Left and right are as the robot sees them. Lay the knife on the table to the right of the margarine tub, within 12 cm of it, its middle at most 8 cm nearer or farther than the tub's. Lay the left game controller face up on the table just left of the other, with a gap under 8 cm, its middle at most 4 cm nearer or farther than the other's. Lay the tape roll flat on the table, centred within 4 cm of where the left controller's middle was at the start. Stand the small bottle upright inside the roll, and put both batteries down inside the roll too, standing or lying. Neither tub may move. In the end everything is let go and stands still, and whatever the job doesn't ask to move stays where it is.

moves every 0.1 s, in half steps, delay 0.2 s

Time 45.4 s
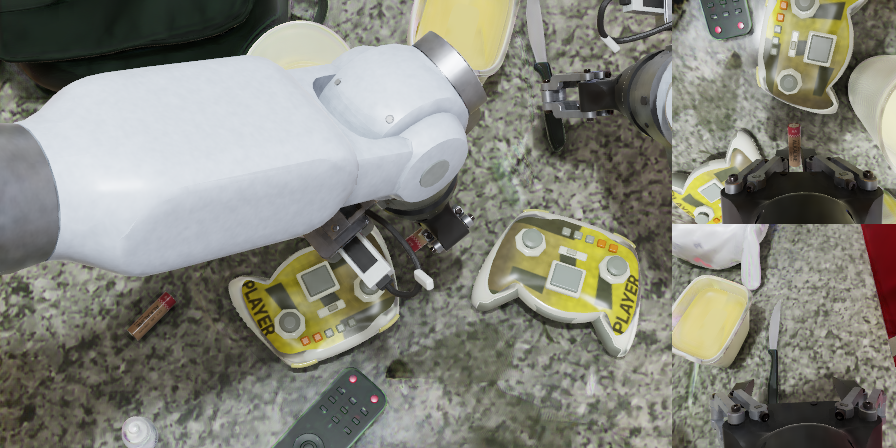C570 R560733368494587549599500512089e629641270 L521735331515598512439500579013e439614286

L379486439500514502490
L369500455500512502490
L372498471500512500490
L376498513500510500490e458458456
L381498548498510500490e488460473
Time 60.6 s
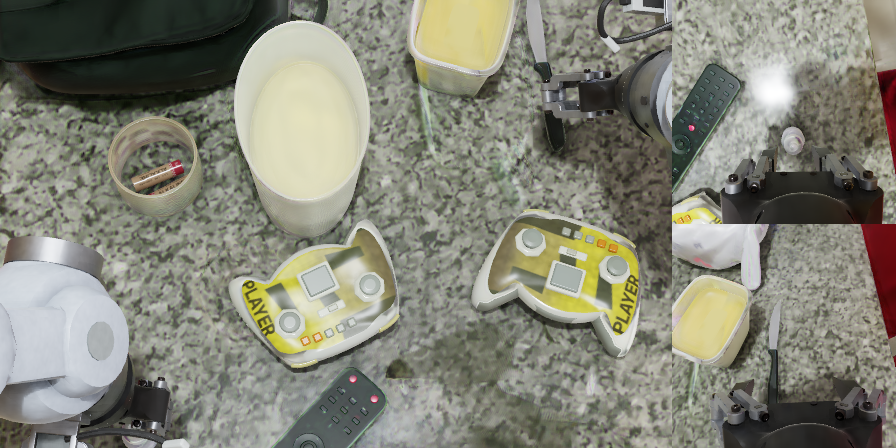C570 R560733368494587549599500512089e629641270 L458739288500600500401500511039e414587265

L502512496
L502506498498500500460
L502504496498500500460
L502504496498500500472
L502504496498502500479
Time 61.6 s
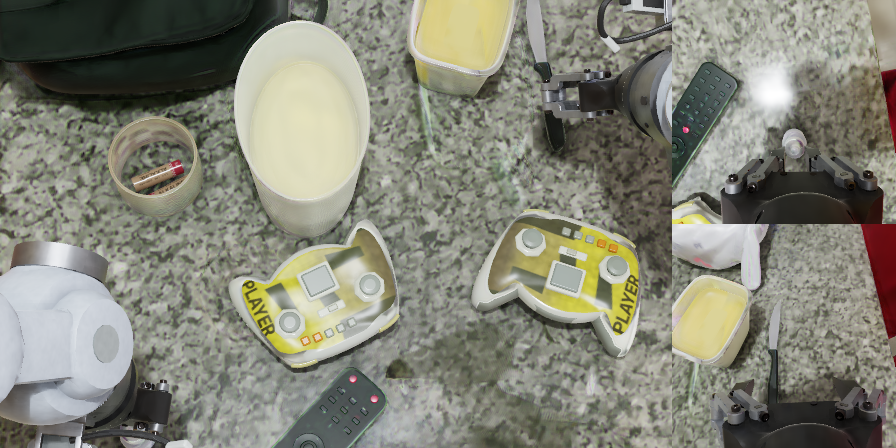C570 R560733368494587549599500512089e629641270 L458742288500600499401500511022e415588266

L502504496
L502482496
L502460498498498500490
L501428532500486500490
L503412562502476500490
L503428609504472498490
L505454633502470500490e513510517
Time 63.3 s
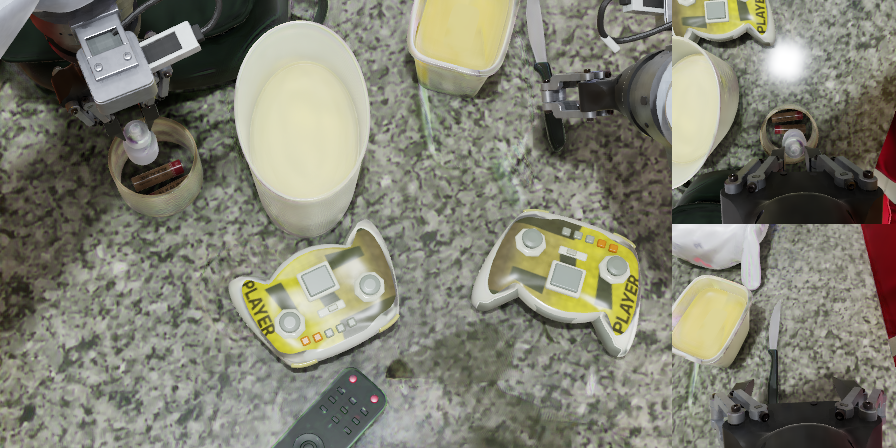C570 R560733368494587549599500512089e629641270 L457725352500600499408499460022e426603279

L506502501
L504502498
L504502498
L504502498
L502502498
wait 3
L500518502
L500534502
L498546502
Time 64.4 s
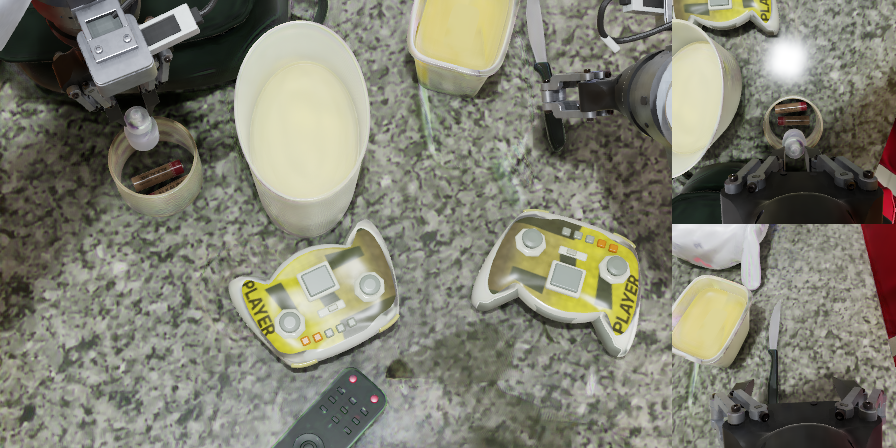C570 R560733368494587549599500512089e629641270 L457727354501600499409500460022e424609281

L495548508e489554509
L495544508e485556507
L502538504
L502528504
L500522502
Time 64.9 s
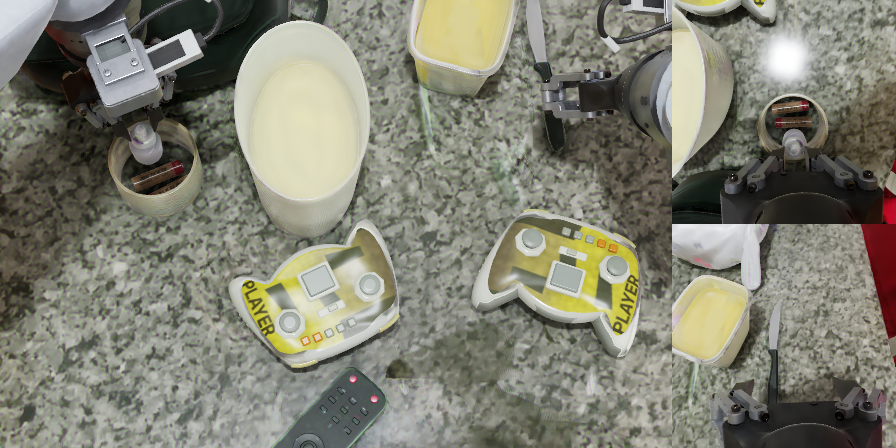C570 R560733368494587549599500512089e629641270 L456737355500600499408500460022e423618282

L502516500e492526499
L500512502e488526499
L502506502500498498514
L500502502500498500505
hold
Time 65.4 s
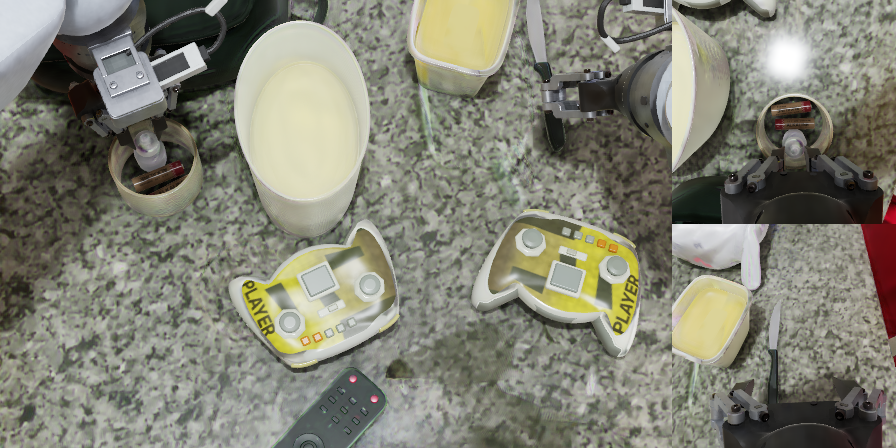C570 R560733368494587549599500512089e629641270 L456742356501600499408500460022e422623283

hold
hold
hold
L500476498
L498454496
L486426481502500500539
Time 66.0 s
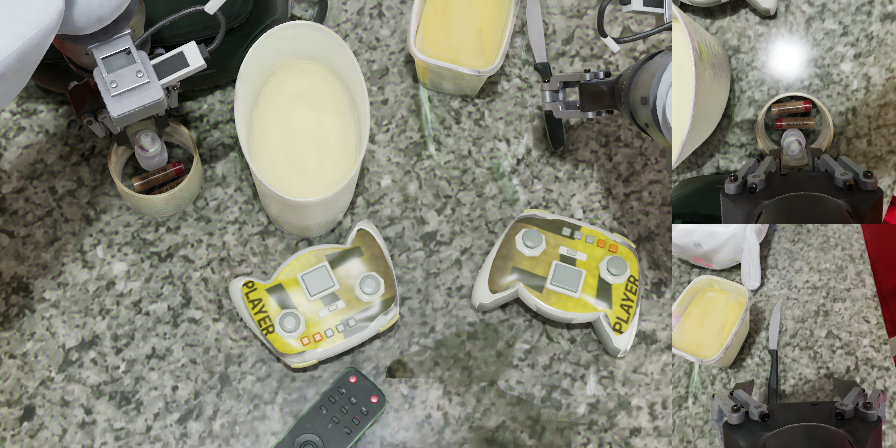C570 R560733368494587549599500512089e629641270 L456742355500600498409500459027e421623282

L475416460502500500539e433448458
L478432454500502500540e435462458
L489454461500502498534
L496478478500502498523
L497490494500500500512
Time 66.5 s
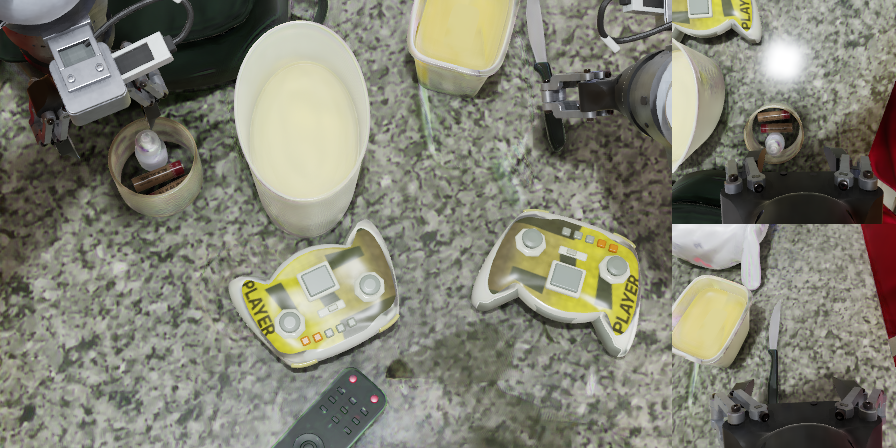C570 R560733368494587549599500512089e629641270 L452726348500600499409499459072e412614276

hold
hold
hold
hold
hold
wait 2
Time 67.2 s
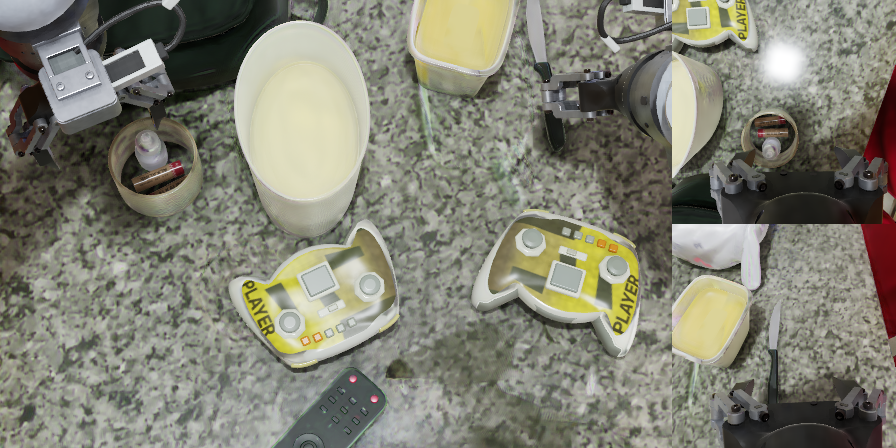C570 R560733368494587549599500512089e629641270 L451724346500600498409500459089e410612274

hold
hold
hold
hold
hold
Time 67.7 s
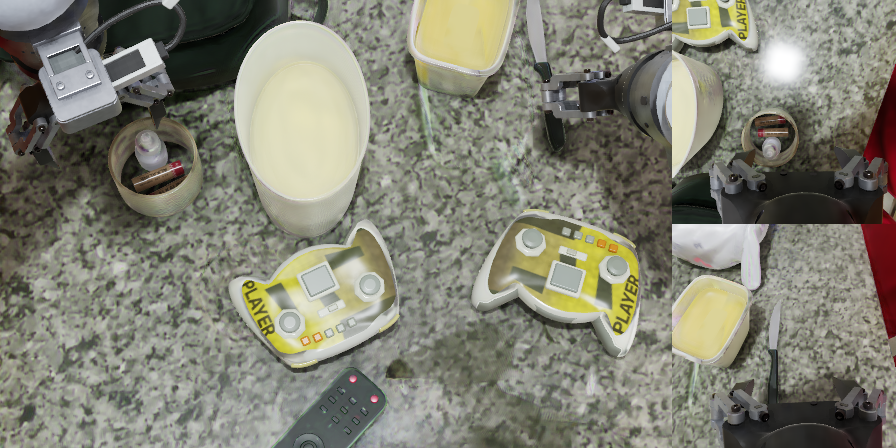C570 R560733368494587549599500512089e629641270 L451724346500600498409500459089e410612274

hold
hold
hold
hold
hold
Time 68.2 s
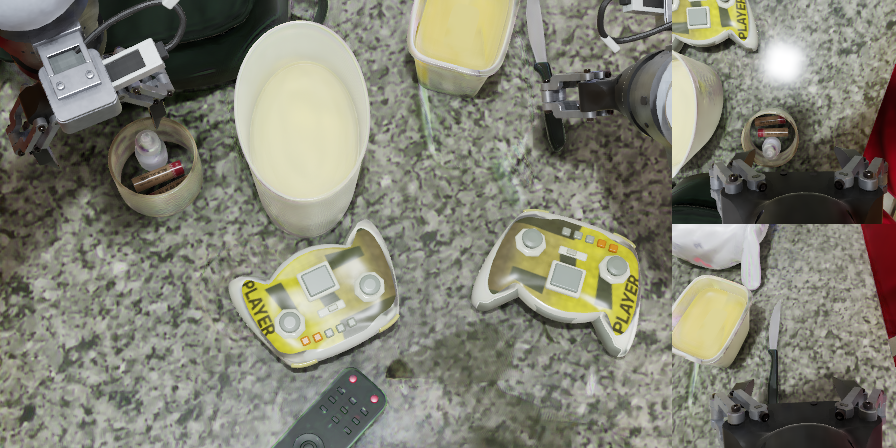C570 R560733368494587549599500512089e629641270 L451724346500600498409499459089e410612274

done
